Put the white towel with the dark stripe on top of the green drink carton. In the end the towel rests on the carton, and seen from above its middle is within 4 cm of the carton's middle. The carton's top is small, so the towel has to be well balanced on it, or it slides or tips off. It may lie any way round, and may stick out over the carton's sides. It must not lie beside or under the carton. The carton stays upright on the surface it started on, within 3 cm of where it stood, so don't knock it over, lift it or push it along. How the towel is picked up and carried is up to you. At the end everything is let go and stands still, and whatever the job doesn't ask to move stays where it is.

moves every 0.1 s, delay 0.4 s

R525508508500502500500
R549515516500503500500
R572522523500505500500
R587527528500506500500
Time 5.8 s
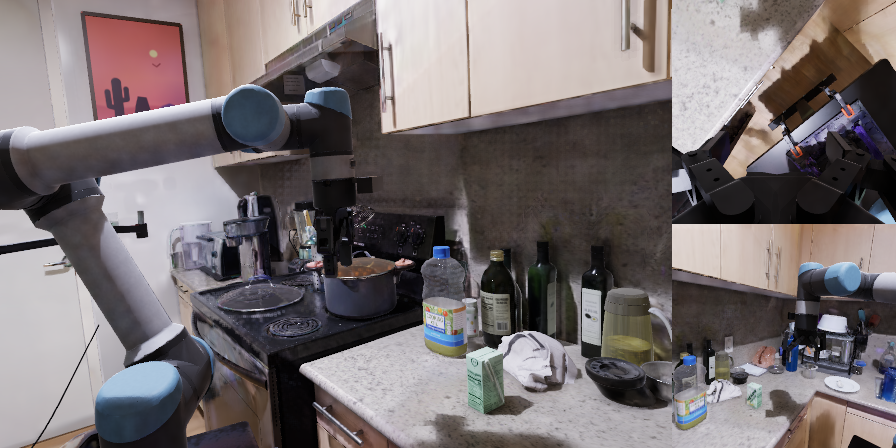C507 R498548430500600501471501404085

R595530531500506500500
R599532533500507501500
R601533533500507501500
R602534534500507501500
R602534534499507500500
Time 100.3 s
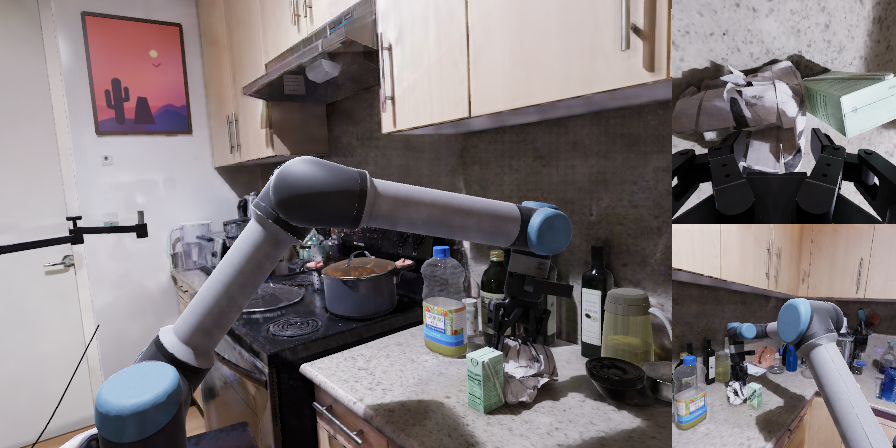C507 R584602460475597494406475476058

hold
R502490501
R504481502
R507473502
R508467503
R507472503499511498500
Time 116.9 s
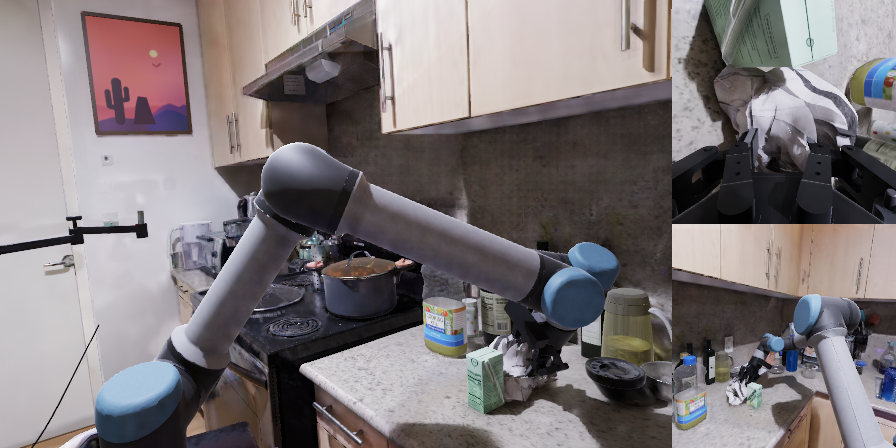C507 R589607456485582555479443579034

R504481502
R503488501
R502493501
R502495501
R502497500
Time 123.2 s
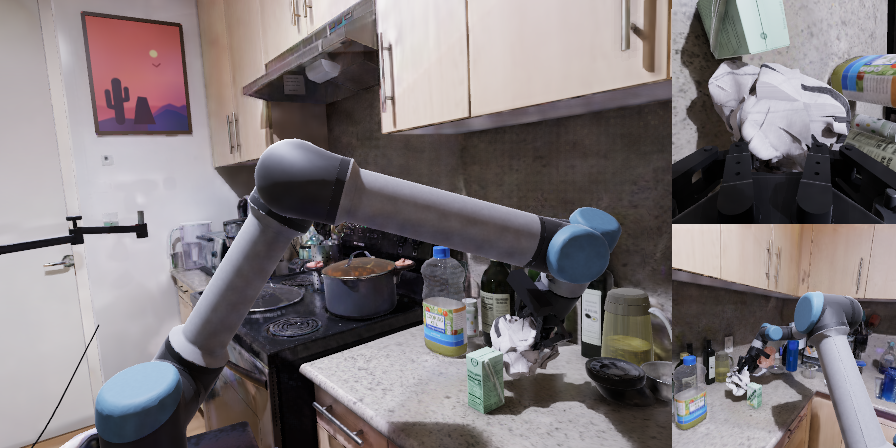C507 R591593457485584551476446581033

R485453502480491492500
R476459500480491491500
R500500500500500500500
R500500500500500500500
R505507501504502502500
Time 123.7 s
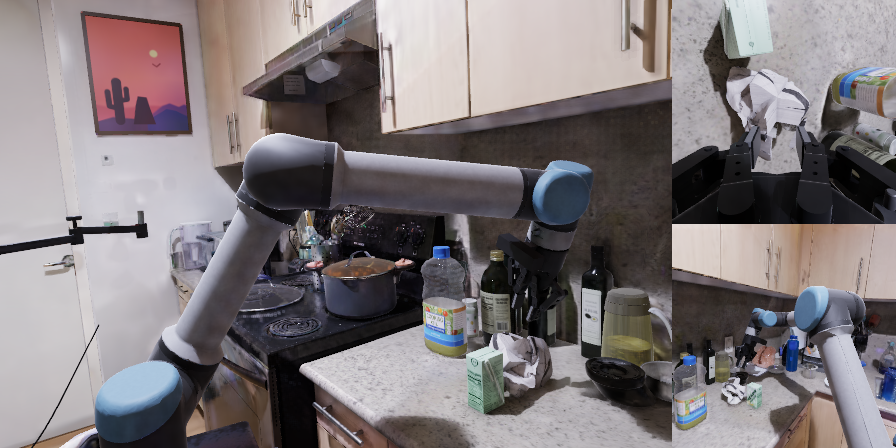C507 R591578459488593534465464587033

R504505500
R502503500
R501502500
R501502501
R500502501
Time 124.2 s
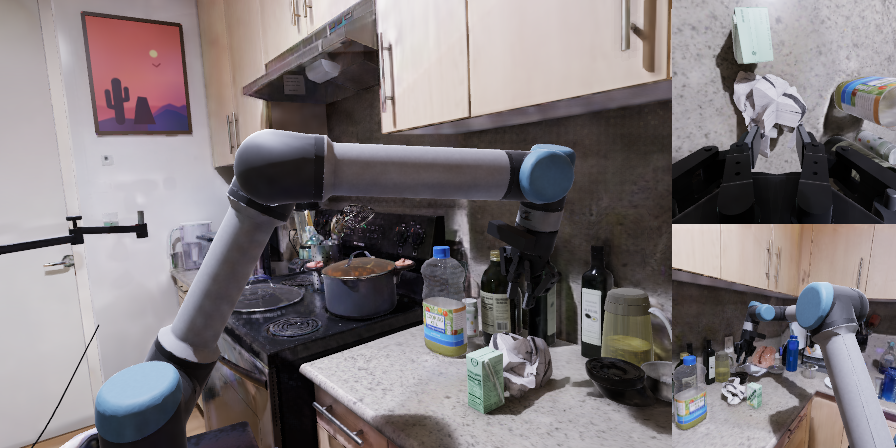C507 R589574458490596527461471588033

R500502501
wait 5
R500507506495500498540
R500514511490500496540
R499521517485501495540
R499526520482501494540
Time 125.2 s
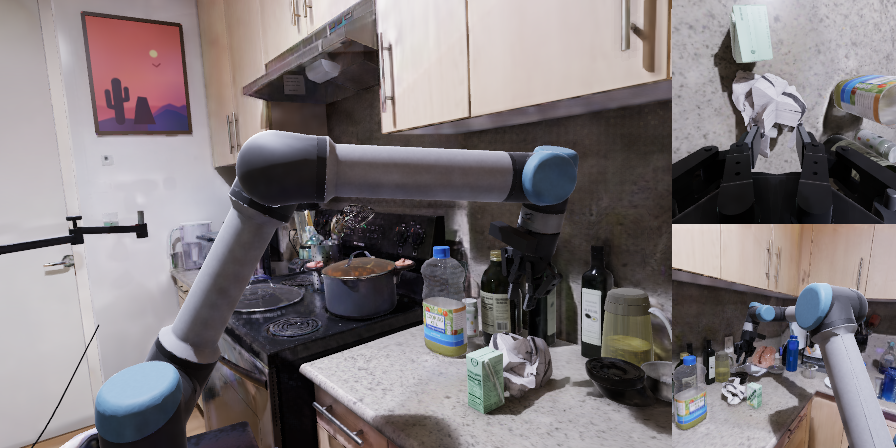C507 R589574459489595528462470588033

R499529521481501493539
R498531521480501493525
R498533518480501492512
R497534515480501492512
R498527510485501494500
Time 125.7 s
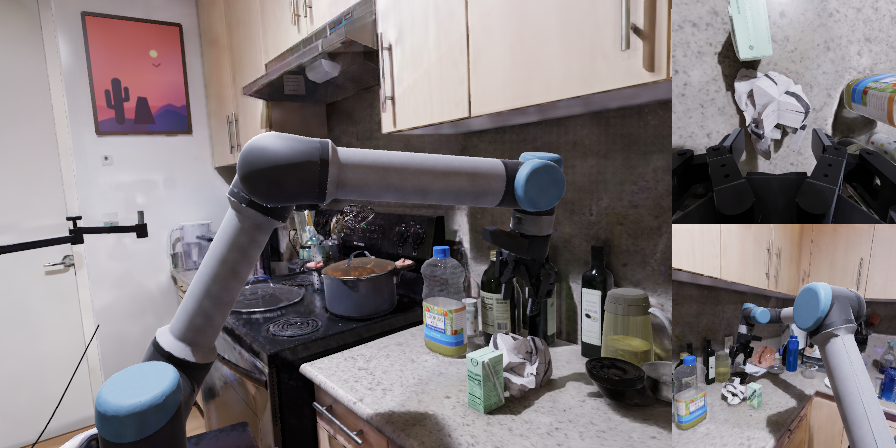C507 R589578462493598518461481590066

R498519507490501496500
R499511504494501498500
R499506502497500499500
R499503501
hold
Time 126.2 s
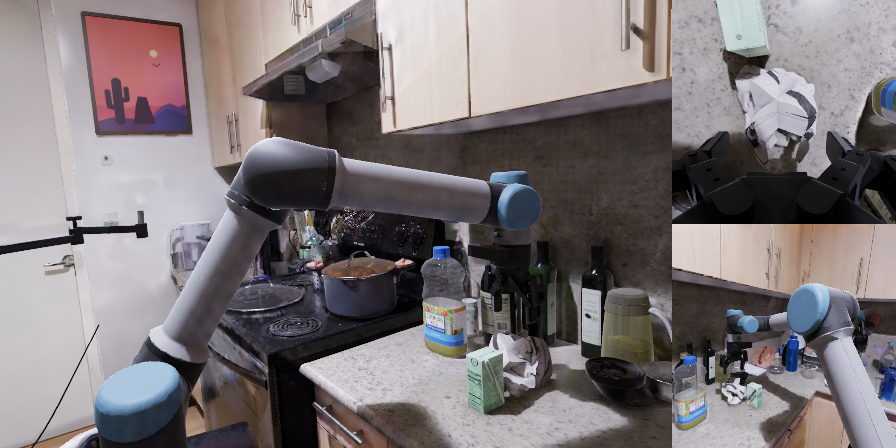C507 R589588467501600498462502592085

hold
hold
hold
hold
hold
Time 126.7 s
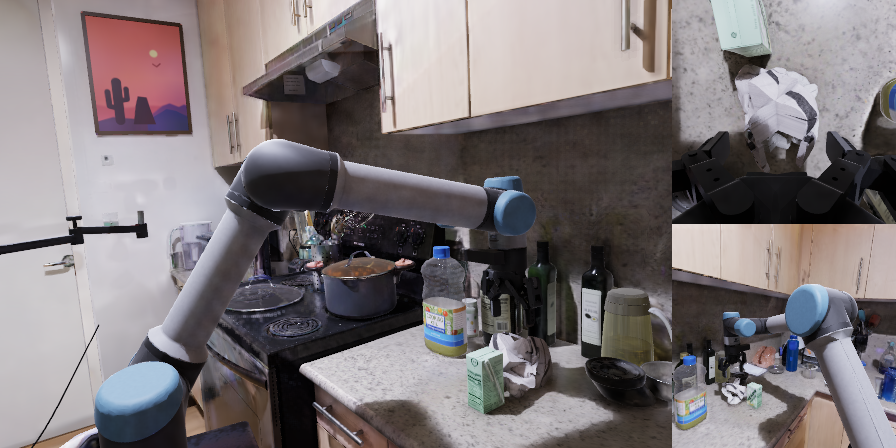C507 R588590468502600495462506592085

hold
R499506501498500499500
R498512502496500498500
R498518502494501498500
R498523501493501497500
R498519501494501498500
R499514500496501498500
R499508500
R500504500
R500502500
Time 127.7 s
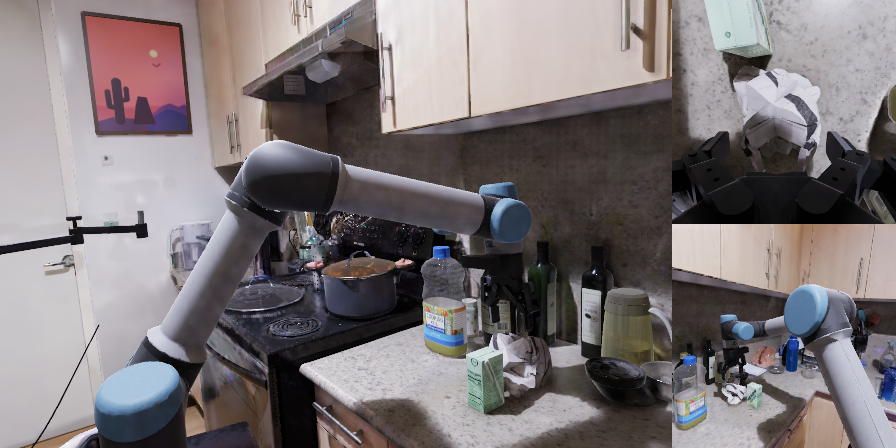C507 R588593468504599490462511592085

hold
hold
hold
R500501500
R500502500
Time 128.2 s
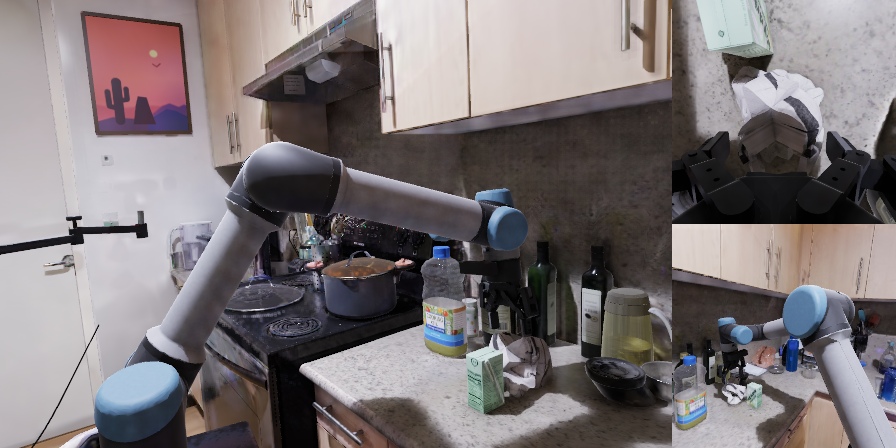C507 R588596468505599488463513592085

R500503500
R500504500
R500504499
R500504499
R500504499
R501504499
R501504499
R501504499
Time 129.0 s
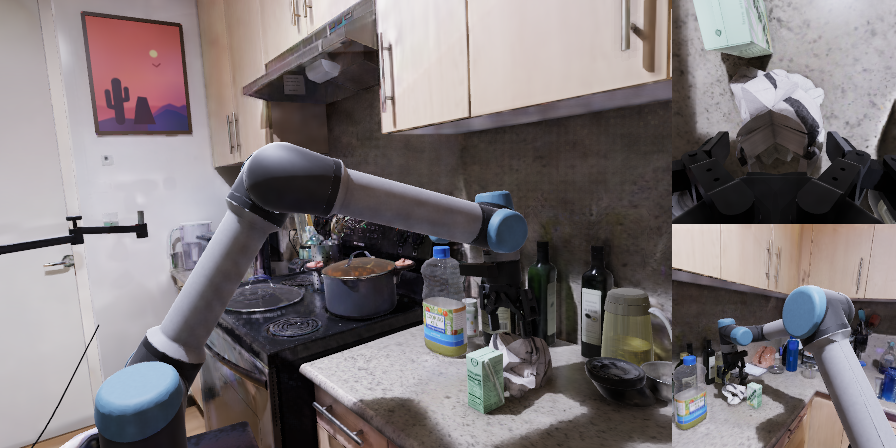C507 R588597468505599487463514592085

R501504499
R500504499
R500504498
R500504498
R501504498
